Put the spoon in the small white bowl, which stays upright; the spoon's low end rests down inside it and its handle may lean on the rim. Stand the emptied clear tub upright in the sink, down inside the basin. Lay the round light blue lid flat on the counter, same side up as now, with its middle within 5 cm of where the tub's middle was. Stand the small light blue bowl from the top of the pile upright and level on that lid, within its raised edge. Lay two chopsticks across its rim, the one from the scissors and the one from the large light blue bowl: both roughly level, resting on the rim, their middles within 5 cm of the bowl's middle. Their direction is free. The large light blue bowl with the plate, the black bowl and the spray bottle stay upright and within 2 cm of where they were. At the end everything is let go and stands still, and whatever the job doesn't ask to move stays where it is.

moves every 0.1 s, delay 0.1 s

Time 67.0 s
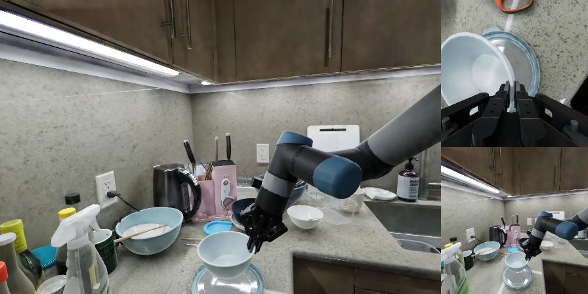C508 R516589377463593500593537503005

R499498496
R499498498
R499498499
R499498500
hold
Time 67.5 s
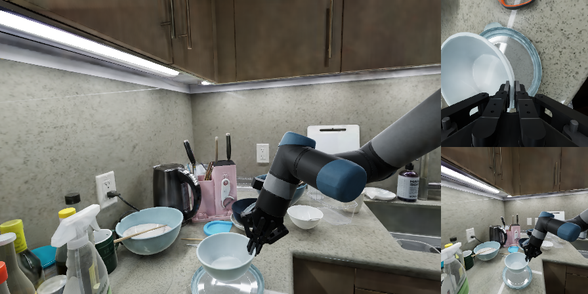C508 R515589376462593500592538504005

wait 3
R500506501
R501512501
R501518501
R501523500
R502526500
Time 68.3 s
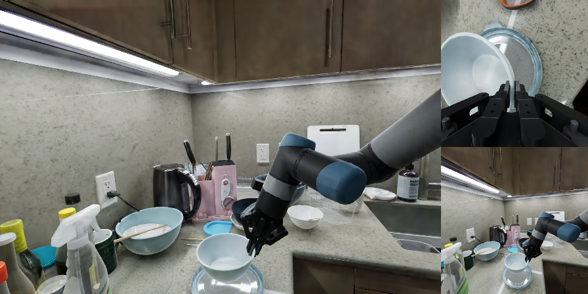C508 R515590376462592501592538504005

R502527499
R502525499
R502524499
R502523500
R502519500
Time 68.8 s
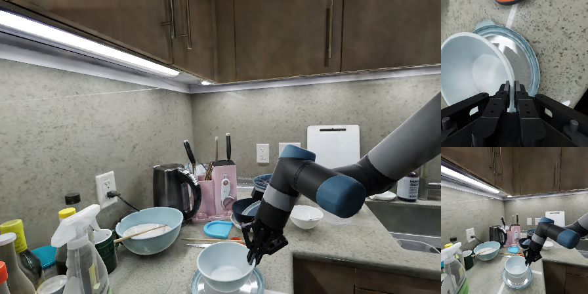C508 R515597376462592501592538504005

R502515500
R501511500500500500519
R501508499500500500519
R501506499500500500519
R501504499499500500519
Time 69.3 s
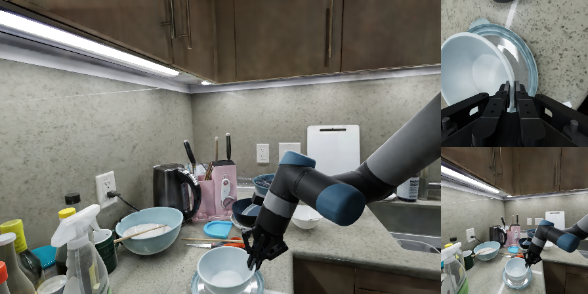C508 R515600376462592501592538504007

R502504499499500500515
R502503499
R502503499
R501503499
R501502500
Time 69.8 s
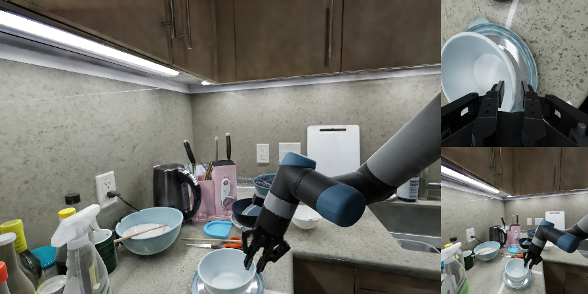C508 R515601376461592501592539504024

hold
hold
hold
R502494500
R504488500
R506482500
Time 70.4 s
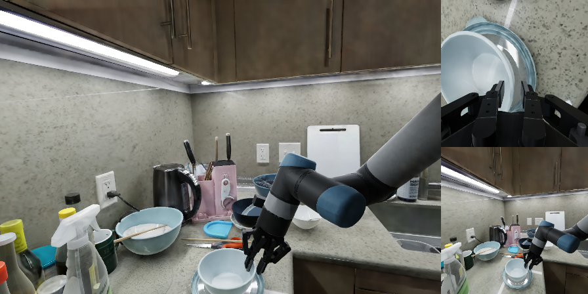C508 R516601376462592500592538504024

R508478501
R508476501
R509475501
R509474501
R506479501
